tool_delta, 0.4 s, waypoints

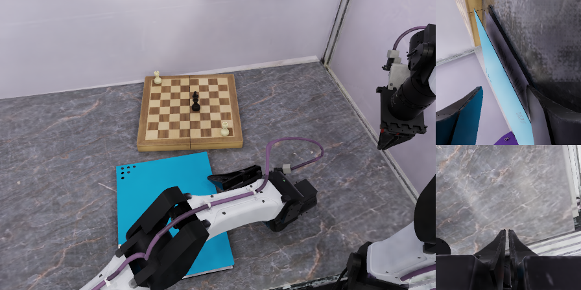R 353 532 447, 6 95 32, 99 0 -16, 5. L 4 682 428, -51 42 75, 19 90 -38, 50. Camera 717, 1 77 63, 100 -1 0

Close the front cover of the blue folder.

R499500501500500500499 L527449463493518505501
